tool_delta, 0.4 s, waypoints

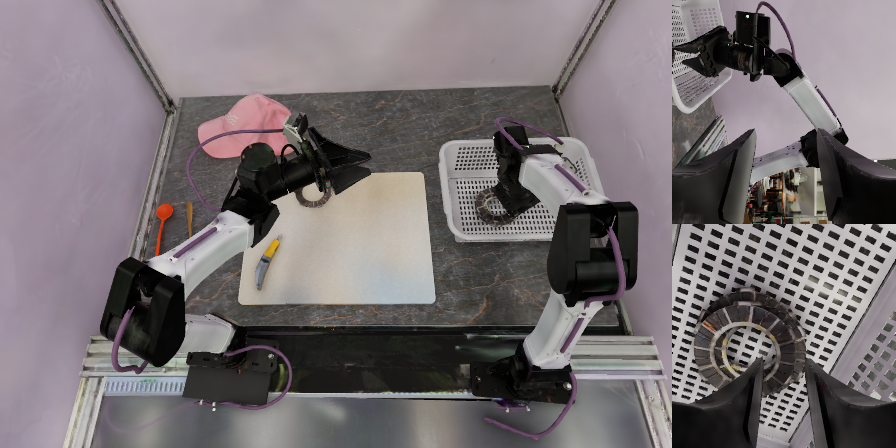R 360 887 484, 46 87 19, 40 0 -92, 33. L 8 638 449, 91 -3 42, 0 -100 -7, 48. Camera 945, -6 89 45, 100 6 0

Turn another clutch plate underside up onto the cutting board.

R490502515498500502501 L500501500500499500499
